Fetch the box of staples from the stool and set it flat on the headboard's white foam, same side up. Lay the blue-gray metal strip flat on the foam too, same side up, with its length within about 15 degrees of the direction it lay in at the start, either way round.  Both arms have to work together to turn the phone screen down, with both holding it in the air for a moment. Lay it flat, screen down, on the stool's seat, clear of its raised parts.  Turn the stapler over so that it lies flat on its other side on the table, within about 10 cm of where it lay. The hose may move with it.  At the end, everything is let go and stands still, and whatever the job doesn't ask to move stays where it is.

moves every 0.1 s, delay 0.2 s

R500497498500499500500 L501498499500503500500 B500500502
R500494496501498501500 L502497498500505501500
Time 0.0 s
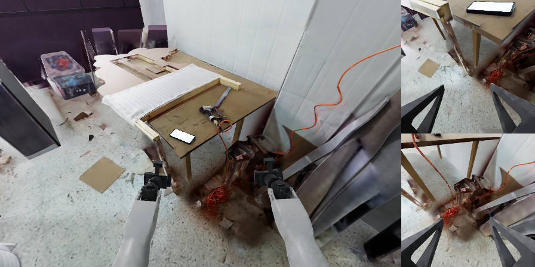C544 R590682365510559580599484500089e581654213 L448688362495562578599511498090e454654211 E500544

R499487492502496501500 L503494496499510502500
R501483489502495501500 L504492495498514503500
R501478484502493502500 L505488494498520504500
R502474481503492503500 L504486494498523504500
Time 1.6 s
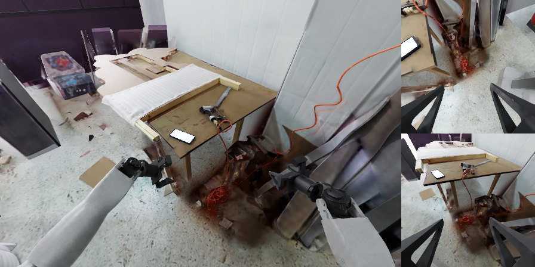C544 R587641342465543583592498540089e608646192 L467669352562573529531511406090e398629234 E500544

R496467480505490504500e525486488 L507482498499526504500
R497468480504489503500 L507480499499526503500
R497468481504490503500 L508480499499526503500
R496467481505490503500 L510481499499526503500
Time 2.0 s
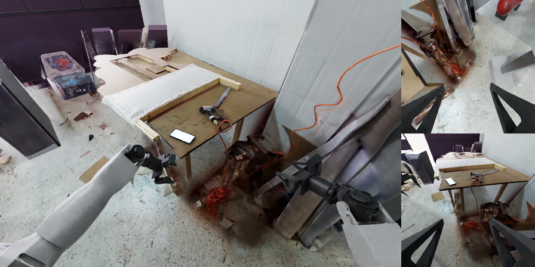C544 R586628335451536579585501552089e616641188 L473663348565576501492507401090e397623247 E500544

R495467481505490504500 L513481498499526503500
R496468481505490504500 L514481497499525503500e507480537
R497467481505490503500 L517478495501522505500e501475534
R496467481505490503500 L517472492503522507500e499472532
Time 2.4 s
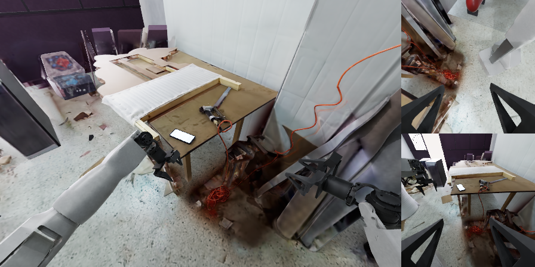C544 R585615327439529574577502563089e622638186 L477657346557578475456503410090e401619261 E500544

R495467481505490503500 L520462492507518511500
R496467481505490503500 L528455491511513513500
R496466481505490504500 L535451487515509515500e497467528
R496466481505490504500 L540452482517506516500e498462531
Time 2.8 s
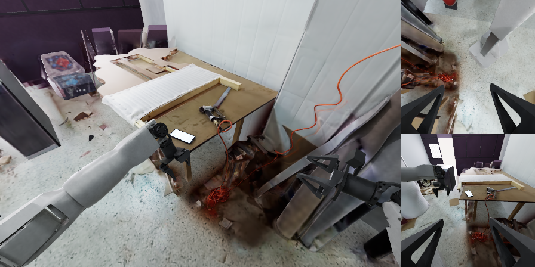C544 R585601320428521566568502573089e626635185 L485647342539585466435500424090e402610272 E500544

R496468482505490503500 L539450480519505518500e502457536
R497469482505490503500 L539441482522504520500e510453542
R497473485504492503500 L539442484521504518500e515451544
R497477488504493502500 L539446484520504517500e518443546
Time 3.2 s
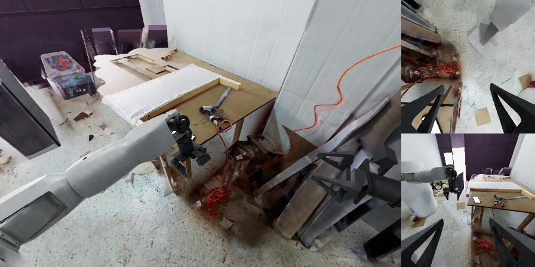C544 R584589312418514556557502582089e629634186 L497634336521595478430499429090e403601282 E500544

R497484492503495501500 L533457485516504513500e516446540
R498488495502497501500 L525465488513503511500e513448534
R498494497 L515475493509502508500e509461523
R499498498 L508482497506501505500e505474514
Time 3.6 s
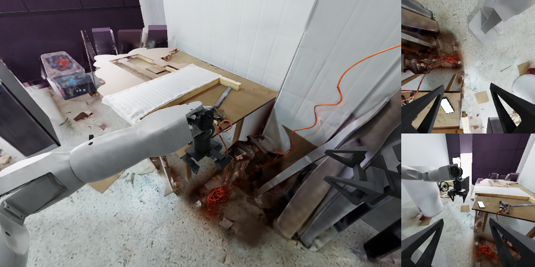C544 R583581308414510550550500587089e631633188 L508621331506600493427500431090e407588292 E500544

L502490501503501502500
hold
L496504500
L497504499
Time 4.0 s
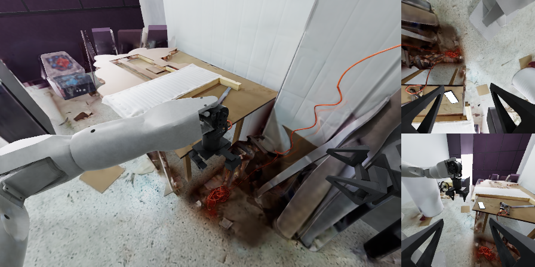C544 R583580307413509549549500587089e631633189 L512614330501600500426501433090e409579298 E500544

L497503499
L497503499
L498502500
hold
hold
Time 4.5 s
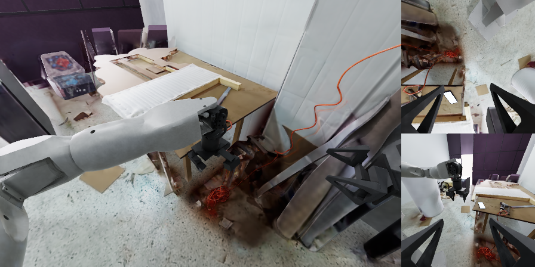C544 R583580307413509549549500587089e632632189 L511615330501600500426500432090e409579298 E500544

B505500502
B510499504
B515498505
B518498506
B520497507
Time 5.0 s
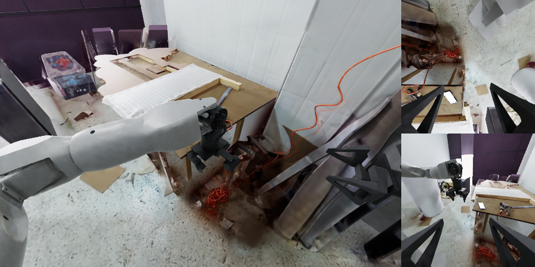C544 R583580308413509549549500587089e632632189 L510615331501600500427500432090e409579298 E500544

B520497507
B520496507
B520496506
B520496506
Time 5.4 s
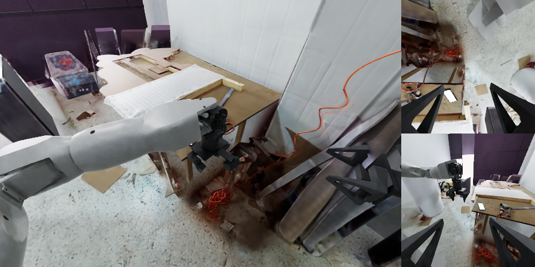C544 R578580307414509550550500587089e626632188 L506615330501600500426500433090e404579299 E500544

B520496507
B520496507
B520496507
B520496507
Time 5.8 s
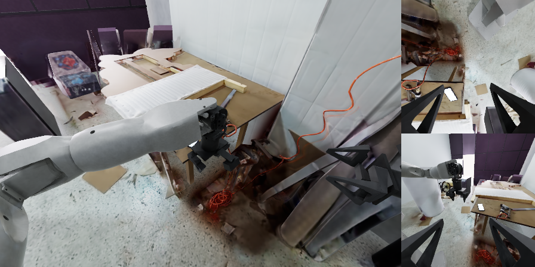C544 R580580307413509549549500587089e628633188 L507615330501600500426500433090e406580298 E500544

B520496506
B520496506
B520496506
B520496506
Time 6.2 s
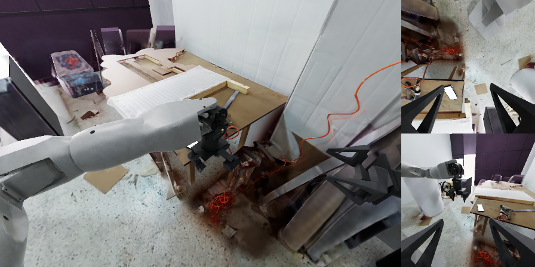C544 R581580307413509549549500587089e630632188 L509615329501600500426500432090e407579297 E500544

B520497506
B520497506
B521496507
B521496507
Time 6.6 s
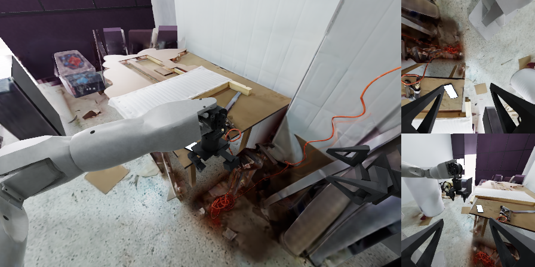C544 R577581309413509549549500587089e625634190 L505616332501600500426500432090e403581300 E500544

B521496507
B520496507
B520496506
B520496506
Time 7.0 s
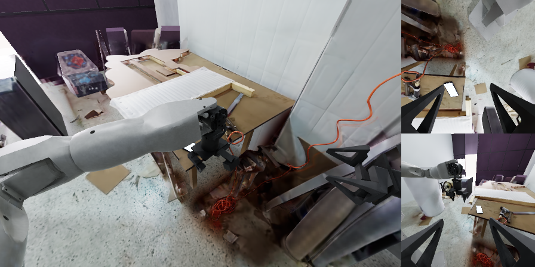C544 R578580307413509549550500587089e626633188 L506616330501600500426500433090e404580298 E500544

B520496506
B520496506
B520496507
B520496507
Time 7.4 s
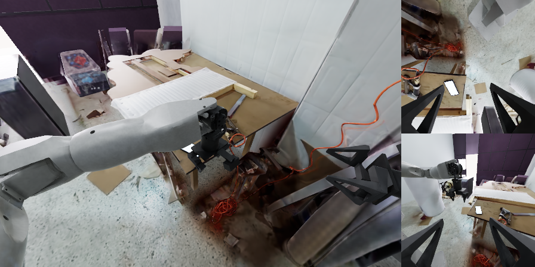C544 R579580310414509550550500587089e627633191 L507616333501600500426500433090e405580301 E500544

B520496507
B520496507
B520496506
B520496506
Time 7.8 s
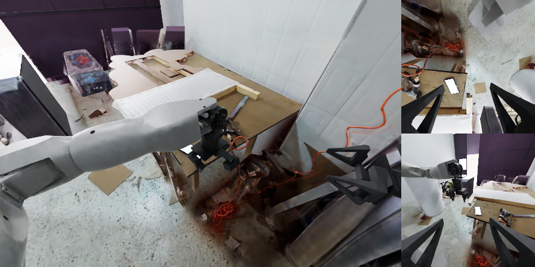C544 R581580306413509549549500587089e630632187 L508615329501600500426500432090e407579296 E500544

B520496506
B520496506
B520496507
B520496507
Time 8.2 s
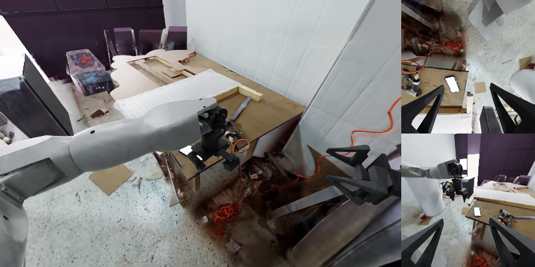C544 R581579308414509550550500587089e628631189 L508614331501600500426500433090e406578299 E500544

B520496507
B520496507
B520496506
B520496506
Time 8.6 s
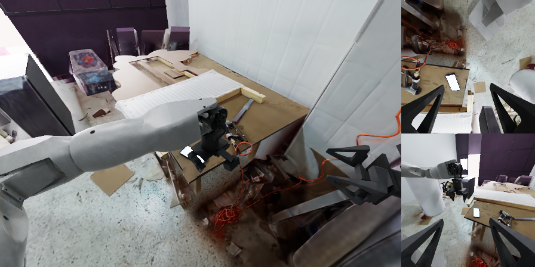C545 R576584309413509549549500587089e625637191 L503620332501600500426500432090e402584300 E500544

B520496506
B520496506
B520496507
B520496507
